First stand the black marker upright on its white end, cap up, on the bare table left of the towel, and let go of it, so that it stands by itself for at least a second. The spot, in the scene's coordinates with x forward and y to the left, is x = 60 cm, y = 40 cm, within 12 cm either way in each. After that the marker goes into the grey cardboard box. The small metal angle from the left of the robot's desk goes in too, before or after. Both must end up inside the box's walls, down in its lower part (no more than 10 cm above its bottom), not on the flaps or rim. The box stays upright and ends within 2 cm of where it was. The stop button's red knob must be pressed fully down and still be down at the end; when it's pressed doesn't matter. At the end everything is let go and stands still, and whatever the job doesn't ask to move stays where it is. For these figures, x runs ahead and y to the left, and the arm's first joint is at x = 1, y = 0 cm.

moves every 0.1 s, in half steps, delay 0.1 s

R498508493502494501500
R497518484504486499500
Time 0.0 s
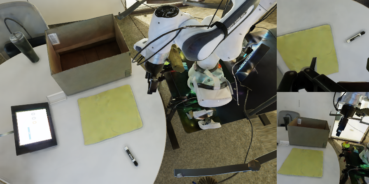C562 R510677348487597481508482402086e621584413

R491540463508468501500
R485562444513452500500
R475592418519430500491
R467616398523412499491
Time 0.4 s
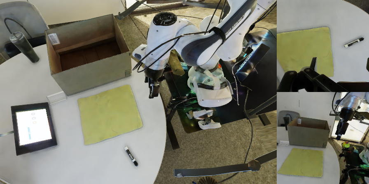C562 R511682344490598483523486404085e615583411

R460634381528398499488
R453646370528392499495
R450648365528390497490
R451648363527390496494
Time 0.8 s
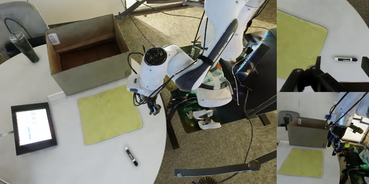C562 R508700329495600494565499424072e592581400

R450648361527390496490
R450648359527390496495
R450650359527388496491
R452650360529388495494
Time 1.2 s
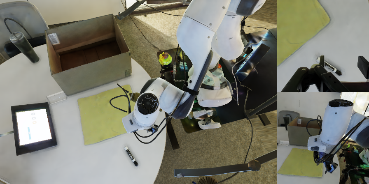C562 R503721311496600507595506471061e567590385

R452646366529390495491
R451642370531394496495
R452624385528406499494
R453606400525418500500
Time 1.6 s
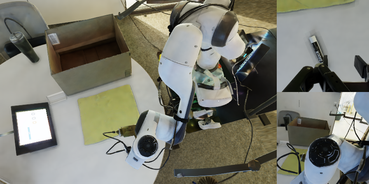C562 R500742293491598517596504526051e550608368

R459576427519440500500
R463550447515456501500
R468524470510474501500
R473506485508484503500
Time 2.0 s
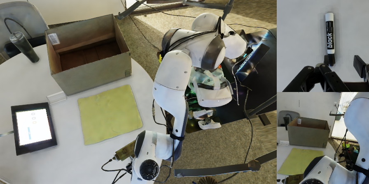C562 R497755282487597521585500553048e545623358

R480496496505490504500
R485492501505494504500
R489492503505494504500
R491494503505494504500
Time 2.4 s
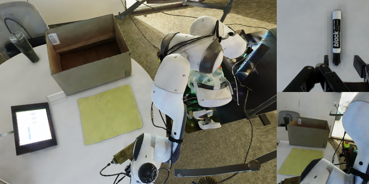C562 R495756280486597521583500556048e545626357

R493496502
R497498503
hold
hold
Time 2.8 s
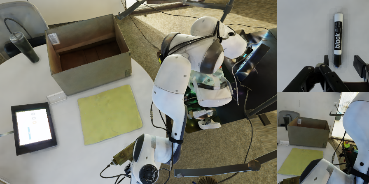C562 R494755281484596523581500558048e545626356

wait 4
R499506502
R499514504
R495534509
R494554513
R491566514
R491572509
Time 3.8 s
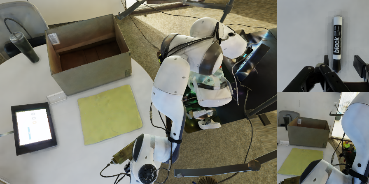C562 R493759283484596525581499559048e545628356

R491562501494502500500
R491548495494502500500
R493532489494502500500
R494520487493502502500
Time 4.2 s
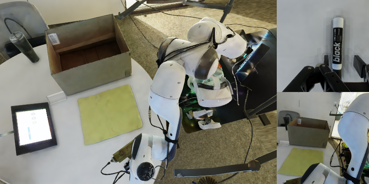C562 R492767286485596525581497559048e543632355

R494512485493502502500
R496510486493502502500
R498508487493502502460
R497506489493502502460
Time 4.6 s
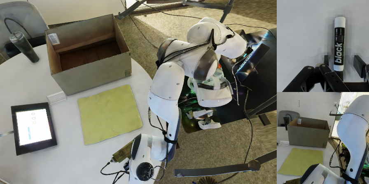C562 R492768286485596525581498559047e543633355

R497508489493502502460
R497508489494502500463
R501508492496504501473
R501506496497504501481
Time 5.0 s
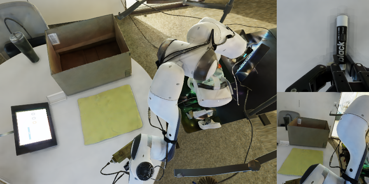C562 R492768285484596524581499559017e543633355

R501506496497502501483
R501506496498502499483
R503506499498500499483
R503506499
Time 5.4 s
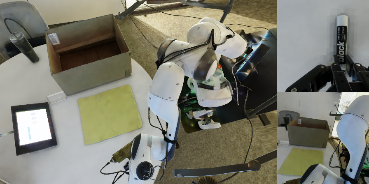C562 R491769284484596523581500558017e542633355

R503506499
R504506501
R504506501
R504506501
R504506501
R504506501
R504506501
R504506501
R504506501
R504506501
R504506501
R504498501
R504492501
R504472499497500497490
R506452496496500494490
R508420488485500487490
R510390482477500480490
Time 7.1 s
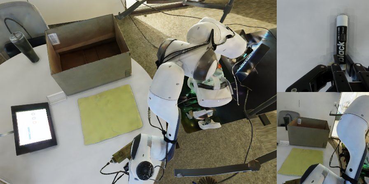C562 R491768283484597520581501558017e542633356

R512364477464500469490
R514350477456498462490
R517356480447496457490
R521366482442494453490
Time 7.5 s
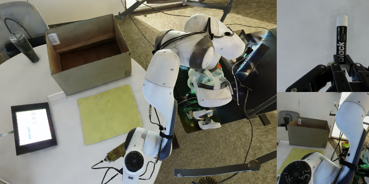C562 R491754275497600502583501556017e538627364

R523388482438492452490
R523404482436492453490
R520422479434492453490
R518434472432492452490
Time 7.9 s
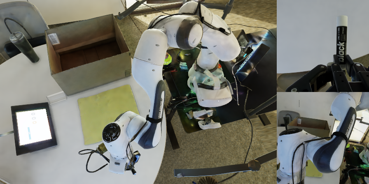C562 R491739271520594471583499555017e530624380

R515450469429494453490
R509458467427494453490
R503470467427494454490
R497478465425496454490
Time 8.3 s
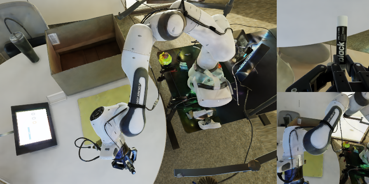C562 R492734268539574445583498556017e521634395

R494492468430494456490
R492502472434494459490
R493514477445494469490
R492522478453494476490
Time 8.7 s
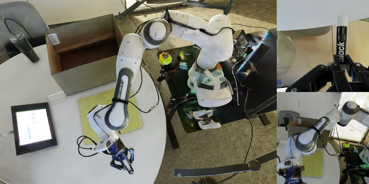C562 R491739266551547428583497556017e515655403

R496522482465494484490
R497520484473494491490e506548468
R496508486480494496490e506518464
R497500489485492499490
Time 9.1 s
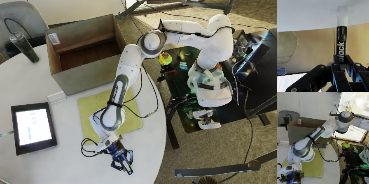C562 R491749265553532422583496555017e515671403

R499486491491490503490
R499478496492490504490
R500478500492490504490
R501478503492492504490e499474483
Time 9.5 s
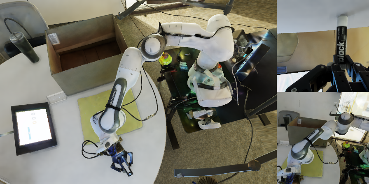C562 R490751263554530421583496555017e516673400

R503478503492492504490e499474485
R503478503492492504490
R504478506494490506490
R503478505496490505490
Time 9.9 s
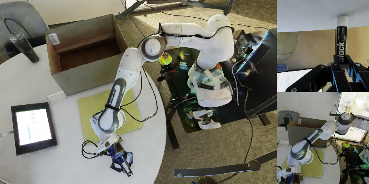C562 R490751263554528421583497555017e516672399

R503478503499492504490
R501482503
R501490503
R503498503
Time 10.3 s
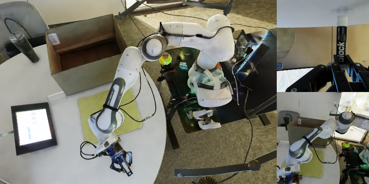C562 R490748263556529422581500559017e516670397

R503504503
R504506501
R504504499
hold
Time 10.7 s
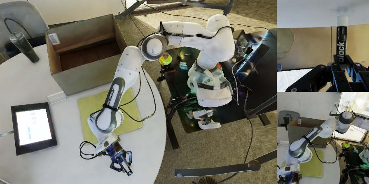C562 R490748264557530423581499559017e516669397

R503500497
hold
hold
hold
hold
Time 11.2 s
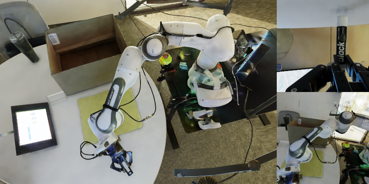C562 R491749264557530423581499559017e516669397

R499496497
R497496497
R496496499
R496498501
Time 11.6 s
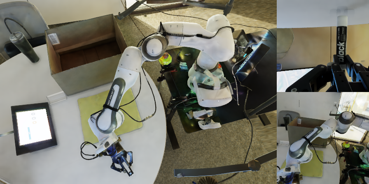C562 R491748263557529423581499559017e516669397

R495498503
R496500501
hold
hold
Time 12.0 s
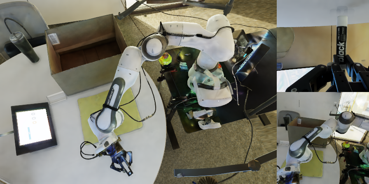C562 R490748264557528423581499559017e516670397

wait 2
R500506500
R500510500
R500514500
R500516500
R498518499e501492484
R496516501e503488480
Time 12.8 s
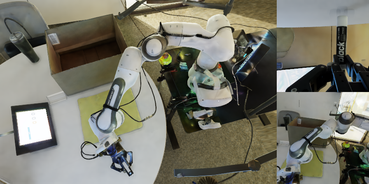C562 R491749263557528422581499559017e516670397

R496514501
R496510501
R496504499505498504531
R494502498505498504531
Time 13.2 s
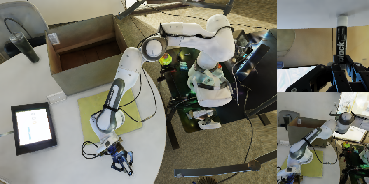C562 R491750264556526421582499558017e516671397

R496502499505498504530
R496502499505498504522
R500500500503498503514e501474477
R503498499502498501505e502474482
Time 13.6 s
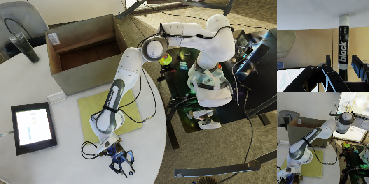C562 R490751263555528421582500558045e516669395

R506498500
R509496499
R511496499
R512498502
